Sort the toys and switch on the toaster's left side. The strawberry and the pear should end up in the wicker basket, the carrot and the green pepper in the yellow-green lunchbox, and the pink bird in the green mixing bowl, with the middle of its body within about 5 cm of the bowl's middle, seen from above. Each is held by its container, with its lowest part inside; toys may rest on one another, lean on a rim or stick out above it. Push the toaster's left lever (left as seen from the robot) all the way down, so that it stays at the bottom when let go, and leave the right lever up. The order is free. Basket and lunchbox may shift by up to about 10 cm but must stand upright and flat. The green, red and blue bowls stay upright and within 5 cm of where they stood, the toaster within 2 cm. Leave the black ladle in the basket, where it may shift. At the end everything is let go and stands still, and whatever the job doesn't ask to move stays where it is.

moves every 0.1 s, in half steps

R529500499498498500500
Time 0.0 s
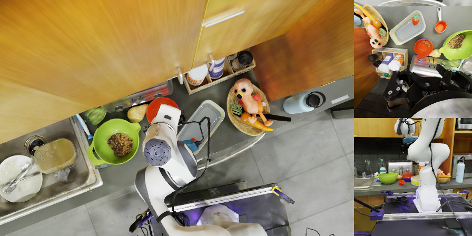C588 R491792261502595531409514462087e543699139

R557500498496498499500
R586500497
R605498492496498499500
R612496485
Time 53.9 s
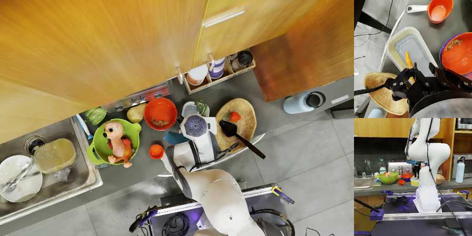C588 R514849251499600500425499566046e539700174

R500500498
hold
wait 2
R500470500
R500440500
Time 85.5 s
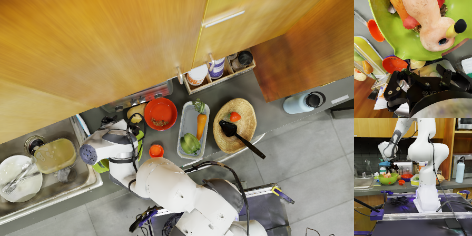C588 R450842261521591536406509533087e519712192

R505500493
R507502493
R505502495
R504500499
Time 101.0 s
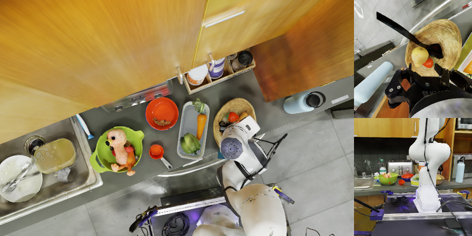C588 R564840256524594526403521514077e548698163

R402432513503478509500
R401460519501482508500
R430484516499488508500
R433494525497488508460
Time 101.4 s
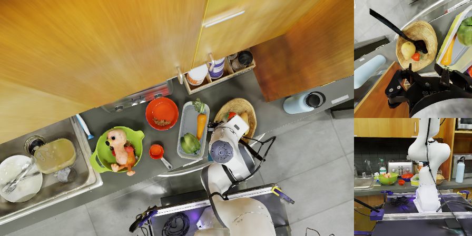C588 R550832258519594529402518506077e546697153

R429498534497488508460
R417496544497488508460
R432498543497490506460
R427500548497490506460
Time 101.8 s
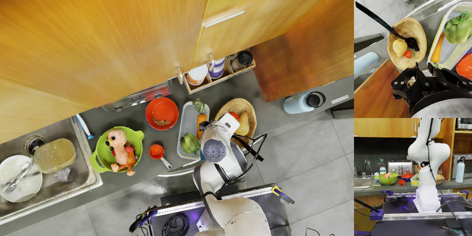C588 R541831260514594531401515501030e546697153

R420506553497488508463
R408510559496486509478
R424514553495488507494
R419516557495488507500
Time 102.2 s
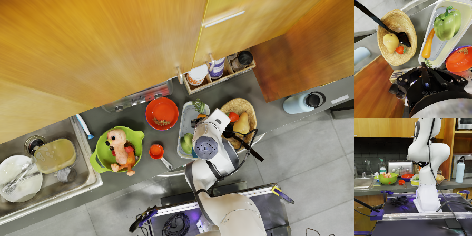C588 R531829263510594532401511497000e545697155

R415518558495486507500
R404516562495486507500
R419518555495488507500
R415520556495488507500
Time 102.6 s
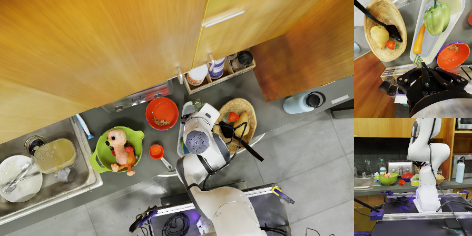C588 R520829268505595532401508491000e543698160

R413522558495488507500
R402524562497488508500
R417524554497490506500
R413534556496486509500
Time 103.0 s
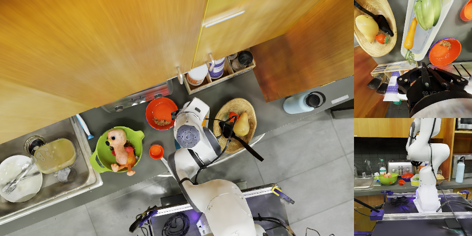C588 R510829272501595532401506486000e541698166

R411542555496484511500
R413544556496482513500
R430558549496484511500
R450568540497488508500
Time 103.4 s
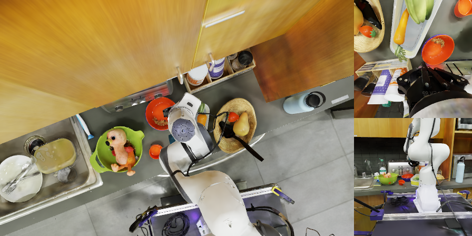C588 R501832275495595530402501479000e539700173

R467562535499492506500
R476560530499494504500
R481556529
R483544527
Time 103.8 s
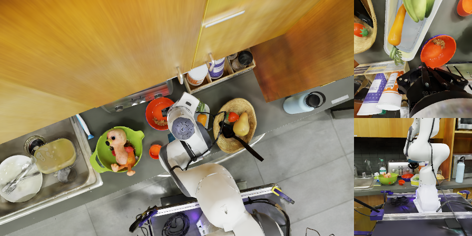C588 R500838276493595530403500478000e537702178

R485544528
R485542528
R485542528
R483542527
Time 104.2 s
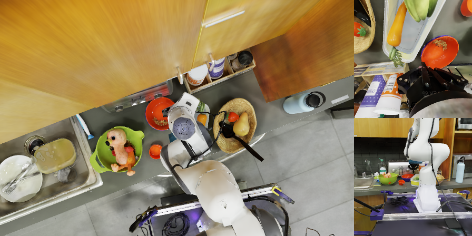C588 R500841276493595530403500476000e537702181

R483544527
R481544527
R481540527
R483534527
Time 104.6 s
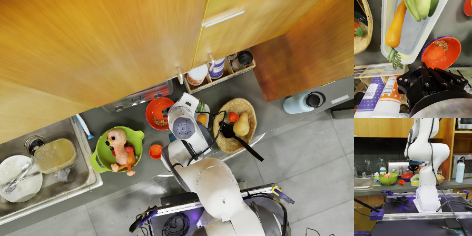C588 R500843276493595530403500476000e536703183

R483530527
R483526525
R483524525
R483524525
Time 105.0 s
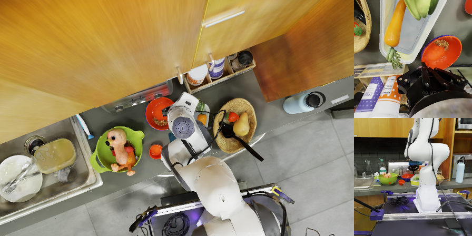C588 R499844277492595530403500476000e536704184

R486526522
R492526513
R497522506
R500514500
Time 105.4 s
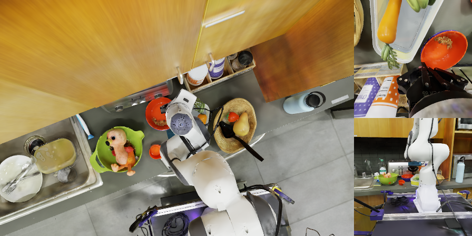C588 R497847280492595530403499476000e534706188

R503502496
R503494494
R503492494
R503492494
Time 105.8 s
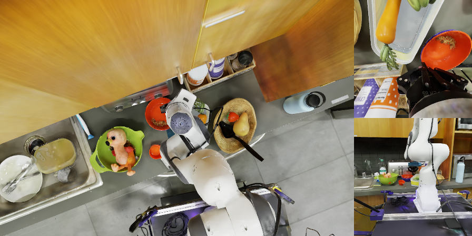C588 R497848280492595530403499476000e534706189

R503492494
R503492494
R503492494
R503492494
R503492494
R503494492
R504498491
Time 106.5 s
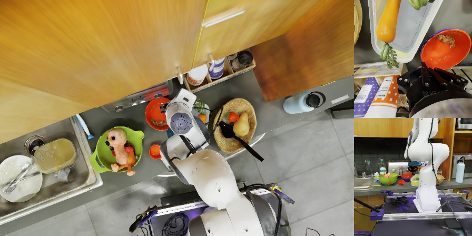C588 R497847280492595530403499476000e534706189

R504500491
R504502491
R503500494
hold
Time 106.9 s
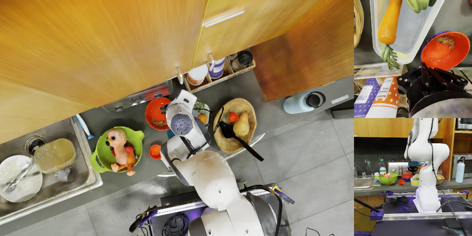C588 R498847279492595530403499476000e534706188

hold
hold
hold
hold
R498472498
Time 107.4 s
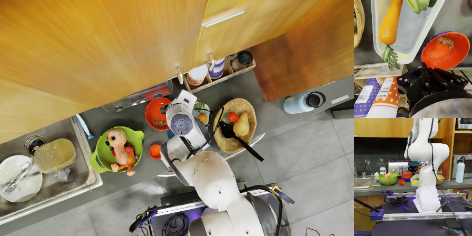C588 R498847279492595530403500476000e535705187

R497444493
R467414490503500494500
R439392487503500492500
R407392486506500491500
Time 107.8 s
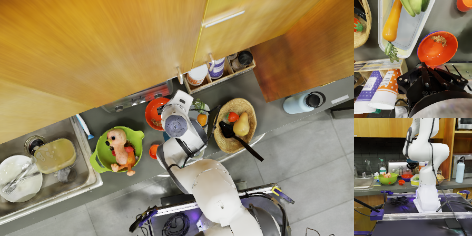C588 R494836277495595530403502476000e536702180

R382400489506500491500
R379422497506500491500
R386446504505500493500
R395462510503500492500
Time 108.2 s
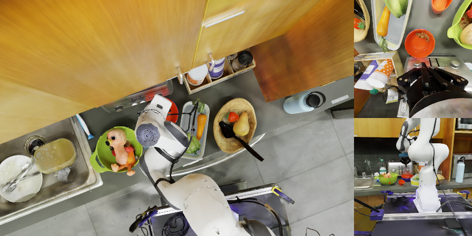C588 R478823274500594533403508477000e535700172

R426482515
R428490518501498496500
R428500518501498496500
R424504517
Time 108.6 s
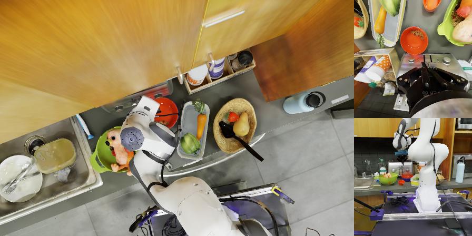C588 R471818273503594535403512477000e533700171

R422510517
R426512517500498498500
R440516520
R445520523
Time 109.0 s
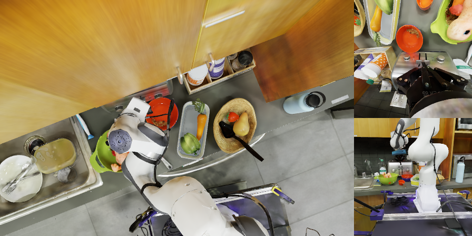C588 R464817272504593536404513477000e531701173

R451524522
R453526524498500500500
R453526522
R451528522498500498500
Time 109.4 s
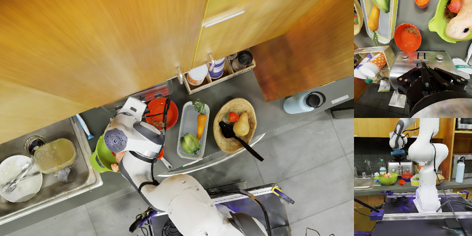C588 R462818273505593537404514477000e530702175

R449526522
R456526519
R460524517
R467522516
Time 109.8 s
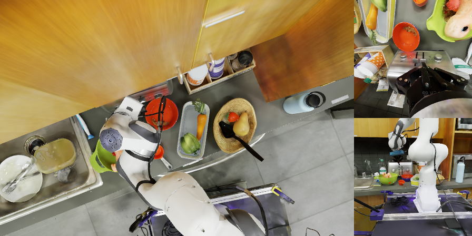C588 R459818274506593537404515478000e529702176

R471520517
R471520515
R471520515
R473520514
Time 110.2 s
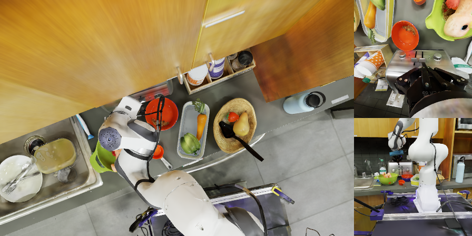C588 R458819275505593537404515477000e528703178

R480520511
R489514506
R498506502
hold
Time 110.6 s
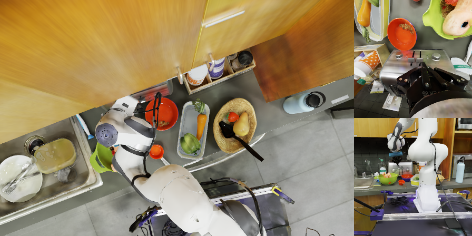C588 R455822276505593536404514477000e526705181

R505492497
R505492495
R507492495
R507492495
R507492495
R507494495
R505494495
R505496495
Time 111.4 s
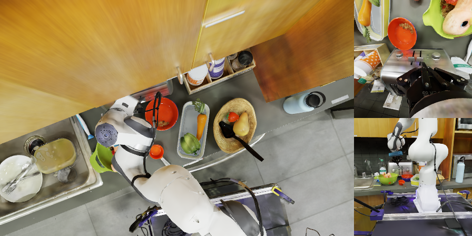C588 R455821277505593536404514477000e526704181

R505500495
R505502493
R503504494
R503504494
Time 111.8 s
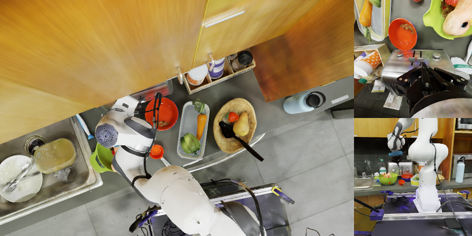C588 R456821276506593536404515477000e526704180

hold
hold
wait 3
R501518506
R506538509500502500500
